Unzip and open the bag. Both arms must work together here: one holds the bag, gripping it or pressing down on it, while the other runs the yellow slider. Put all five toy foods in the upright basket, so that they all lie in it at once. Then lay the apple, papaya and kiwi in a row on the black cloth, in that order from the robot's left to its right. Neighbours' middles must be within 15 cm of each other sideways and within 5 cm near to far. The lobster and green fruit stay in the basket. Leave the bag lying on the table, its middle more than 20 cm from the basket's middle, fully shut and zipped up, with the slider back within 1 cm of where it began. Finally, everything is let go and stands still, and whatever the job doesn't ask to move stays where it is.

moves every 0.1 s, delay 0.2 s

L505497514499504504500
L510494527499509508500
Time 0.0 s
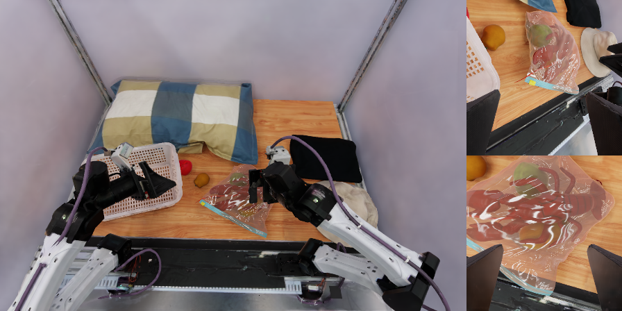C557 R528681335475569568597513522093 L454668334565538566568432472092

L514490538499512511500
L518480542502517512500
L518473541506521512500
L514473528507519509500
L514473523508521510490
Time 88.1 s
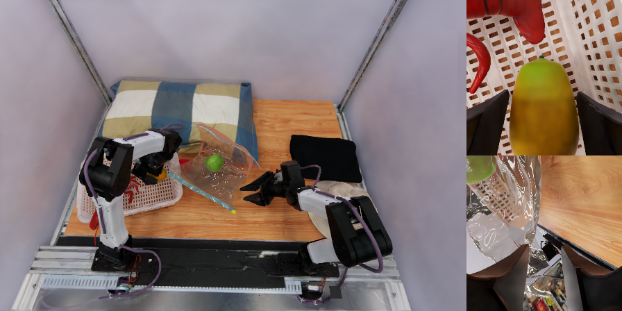C557 R515711345426558533532575442037 L419725368433574504508502600072

R492505521498510499500
R491505515500505500500
R491505511
R492503510502501501500
R491502509
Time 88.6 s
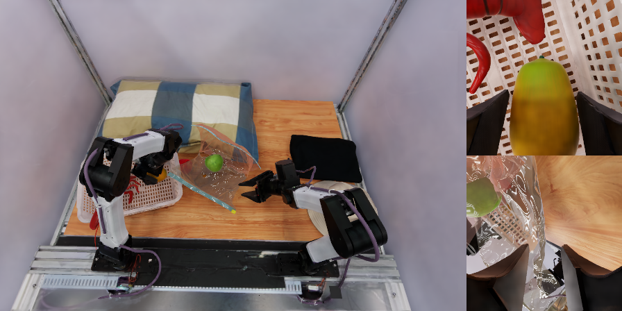C557 R513714350432563538526569432037 L419725368433574504508502600072

R492501507
R493500506
R493501507
R492502507
R492503507
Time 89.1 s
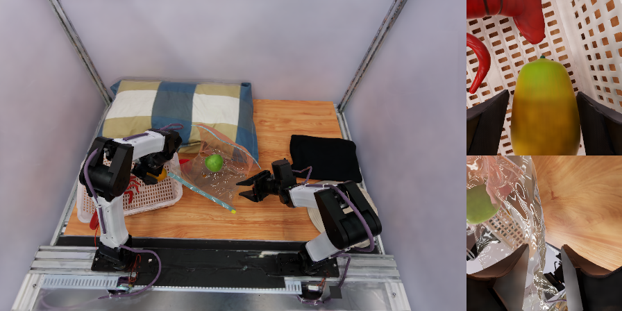C557 R511716352432563538526569432037 L419725368433574504508502600072

R494501506
R496498506
R498497505
R498497504
R498497504
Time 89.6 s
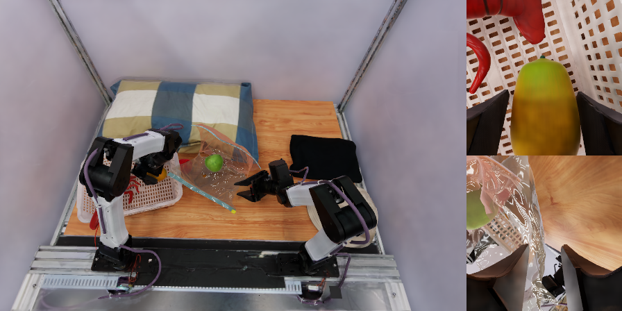C557 R509718352432563539526569432037 L419725368433574504508502600072

R498497503
R498498503
R499499501
hold
hold
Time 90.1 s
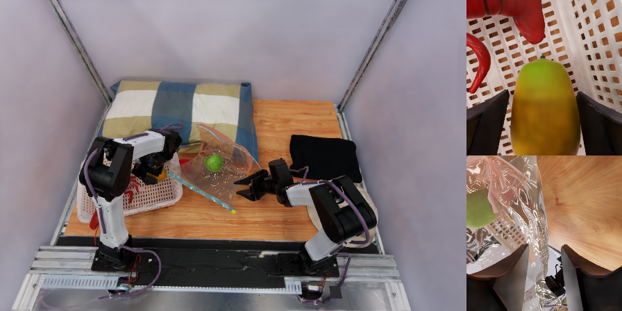C557 R509717353432562540525570434037 L419725368433574504508502600072

hold
hold
R500501500499499500484
R499501500499499500484
R499501500499499500478
R499502499499499500489
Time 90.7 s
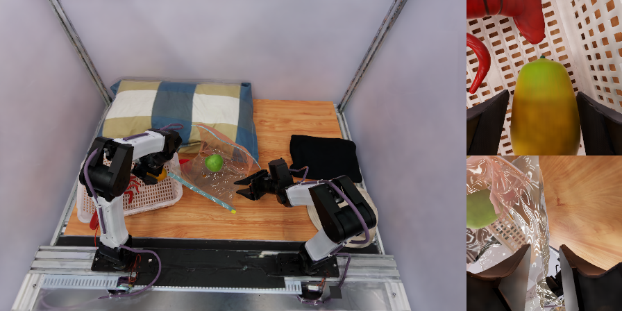C557 R509717354432562540525571434027 L419725368433574504508502600072

R499502499499499500489
R499502499
R499501499500499500491
R499500499500499500494
R500501499500499500495
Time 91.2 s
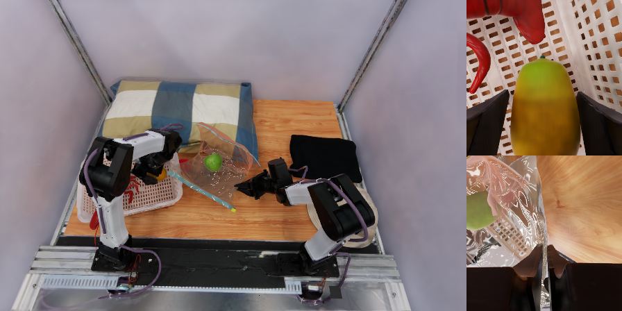C557 R509718354432562540525570433007 L419725368433574504508502600072

R500502498
R500501498
R500501498
R500501498
R500501498
R500501498
R500501498
R500501498
R500501498
R500501498
R500501498
hold
R500501499
R500501499
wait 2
R509501494501498495496
R519500489503497490496
R526496487506496487496
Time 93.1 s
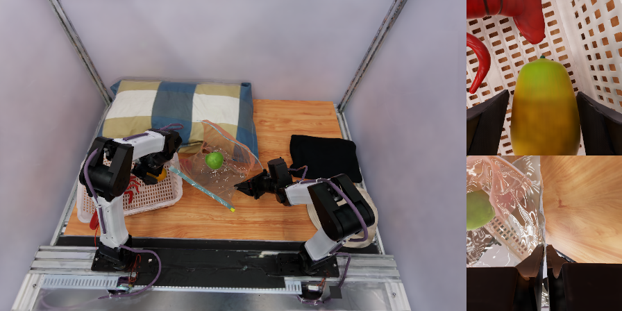C557 R508717354432561540526571434005 L419725368433574504508502600072

R530491487508497487496
R533490491511498487496
R534494490510498487496
R535501488509498488496
R536505487507498489496
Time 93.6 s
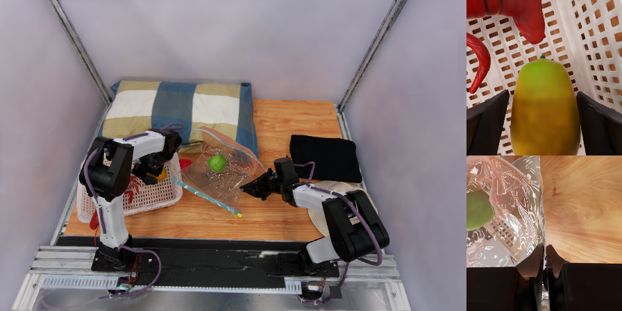C557 R515713351436565540537572442005 L419725368433574504508502600072

R536509485506499490497
R535509484505498491497
R533508483505497492497
R532507483506497492497
R529510486506497493497
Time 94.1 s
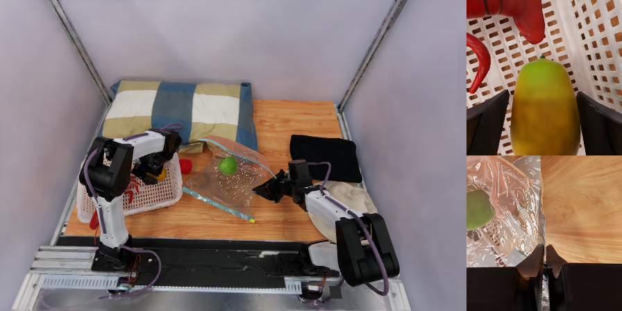C557 R526712348442568546545573448005 L419725368433574504508502600072

R525513487507497494497
R517512490505497495497
R511515492504498497497
R507514496504499498497
R506514498504500499497
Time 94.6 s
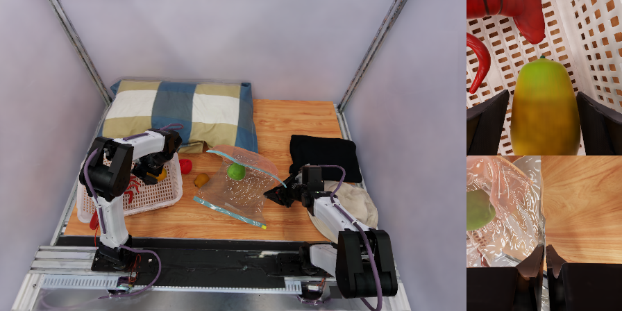C557 R536714345447569548551572453005 L419725368433574504508502600072

R506513500504501499497
R505511502504500499497
R505510502505500499497
R505510502505500499497
R505510501505501499497
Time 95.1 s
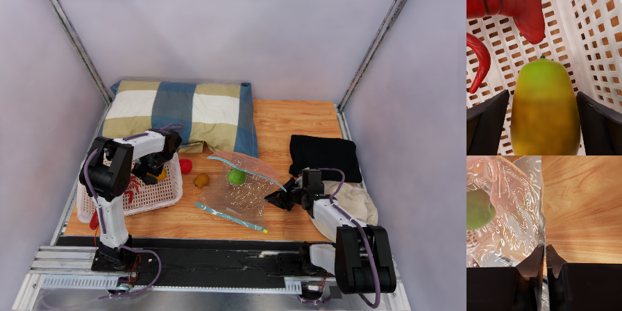C557 R537718343447571547552571453005 L419725368433574504508502600072

R504506502505501499497
R503504503505501500497
R503502503504501500497
R503502502504501500497
R503502501503501500497
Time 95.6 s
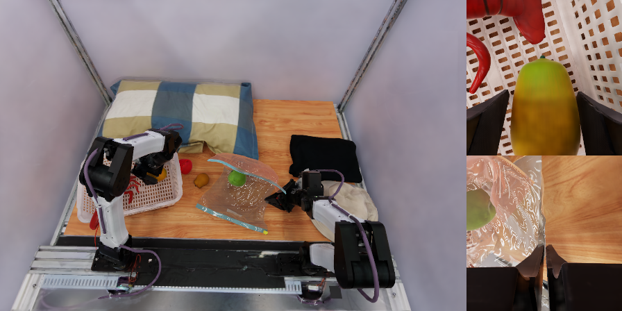C557 R537720343447570548553571454005 L419725368433574504508502600072

R503502501504501500497
R503501501503501500497
R501500502
R500498503
R500497502
